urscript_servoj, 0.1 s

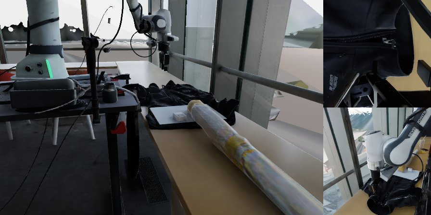R joints 18 41 8 -103 -12 146 32, 590 281 149, 2 0 -100, -1 100 0, 60. Camera 243 -1041 357, 23 92 -32, 97 -24 1
servoj([0.3092, 0.7209, 0.1404, -1.8006, -0.2041, 2.5486, 0.5638])
rq_move(82)

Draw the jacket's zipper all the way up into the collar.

servoj([0.3052, 0.7244, 0.1451, -1.7930, -0.1874, 2.5281, 0.5578])
rq_move(81)
